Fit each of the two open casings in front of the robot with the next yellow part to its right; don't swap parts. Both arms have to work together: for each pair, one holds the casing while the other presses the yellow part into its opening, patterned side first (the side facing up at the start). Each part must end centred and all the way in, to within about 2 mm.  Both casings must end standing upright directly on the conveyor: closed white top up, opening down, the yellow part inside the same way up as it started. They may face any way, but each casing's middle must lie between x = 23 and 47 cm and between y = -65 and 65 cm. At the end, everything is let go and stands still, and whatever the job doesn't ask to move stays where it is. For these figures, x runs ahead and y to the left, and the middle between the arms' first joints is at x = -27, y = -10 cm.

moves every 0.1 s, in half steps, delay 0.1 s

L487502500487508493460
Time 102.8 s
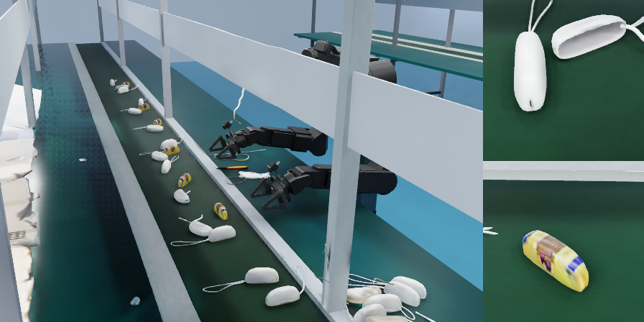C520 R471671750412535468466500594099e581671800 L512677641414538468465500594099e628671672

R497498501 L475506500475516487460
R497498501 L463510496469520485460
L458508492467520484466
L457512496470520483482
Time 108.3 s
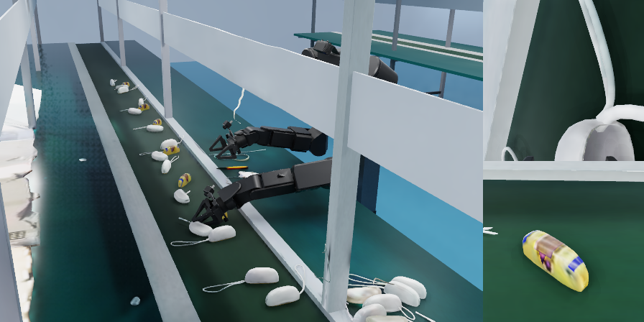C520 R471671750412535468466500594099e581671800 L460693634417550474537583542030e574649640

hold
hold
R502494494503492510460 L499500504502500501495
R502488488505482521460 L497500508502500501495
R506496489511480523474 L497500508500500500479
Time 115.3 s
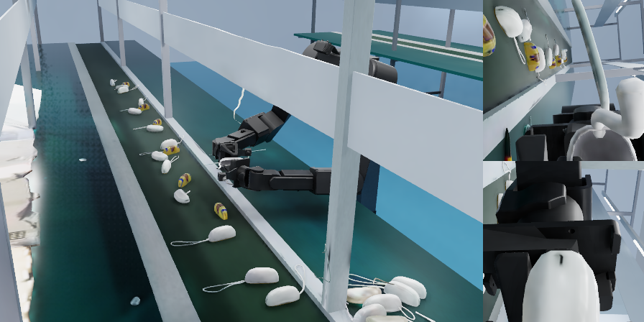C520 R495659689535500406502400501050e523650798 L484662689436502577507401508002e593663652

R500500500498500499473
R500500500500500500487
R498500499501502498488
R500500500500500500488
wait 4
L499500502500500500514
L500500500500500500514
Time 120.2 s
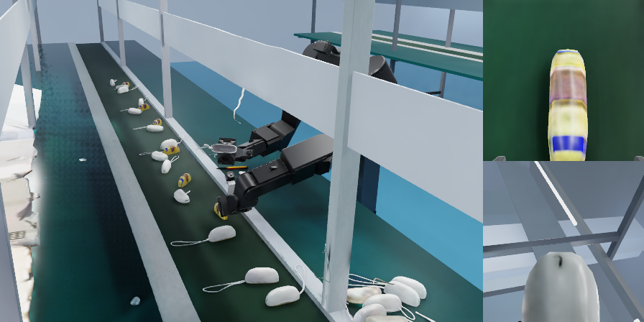C520 R487645689501459409508409541030e536660790 L486687653466552578591499541054e562622624

L507498479
L505498479
L505498480
L507500479
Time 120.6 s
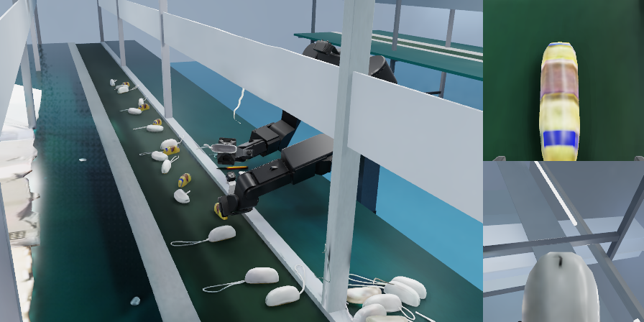C520 R487645689501459409508409541030e536660790 L487687653467554578592499540054e563622624

L506500483
L503500492
hold
hold
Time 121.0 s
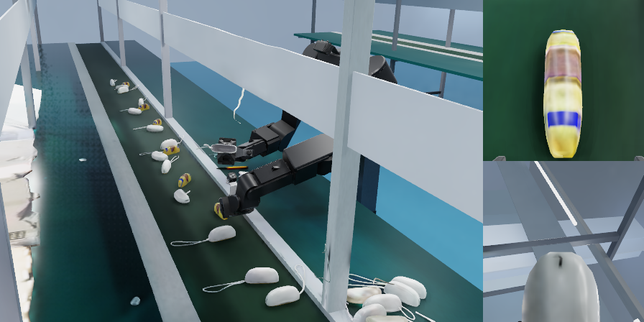C520 R487645689501459409508409541030e536660790 L488687650466555577591500541054e564622623

hold
L493516513
L488530523500498500500
L490532524
L488524534
L490522528
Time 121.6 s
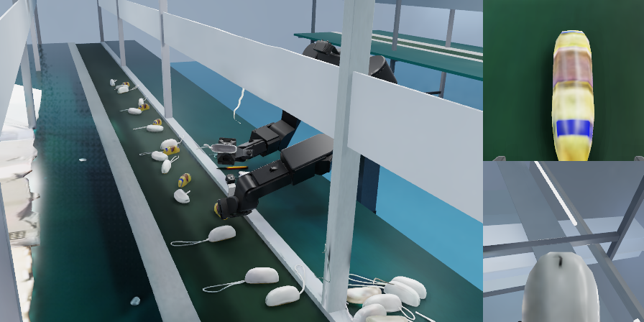C520 R487645689501459409508409541030e536660790 L485690652465555576591502541054e562622625

L493522525
L495520521
L495516520
L495518520
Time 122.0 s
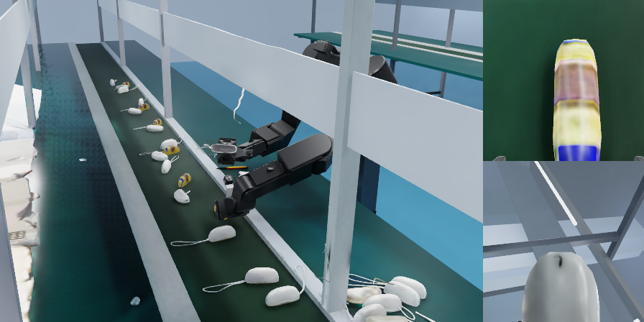C520 R487645689501459409508409541030e536660790 L484692655464555576591502541054e560623627

L495516521
L495516521
L495512520
L500512513
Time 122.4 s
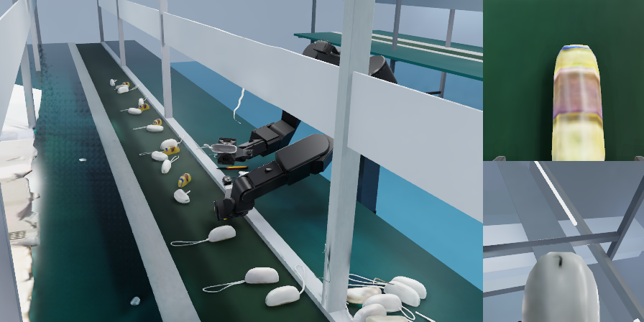C520 R487645689501459409508409541030e536660790 L483693657464554576591502541054e558624629

L499508510
L499508508
L499510508
L500508511
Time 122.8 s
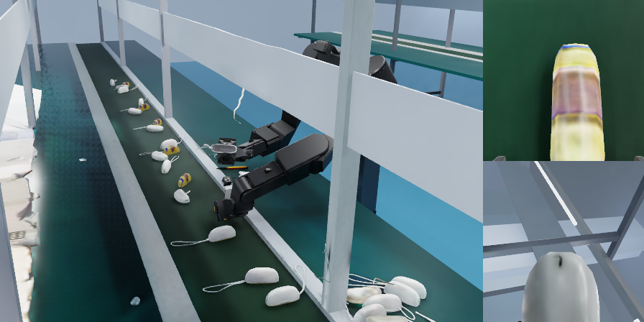C520 R487645689501459409508409541030e536660790 L483694658465555576591501542054e558624630

L499504508
L499500504
hold
hold
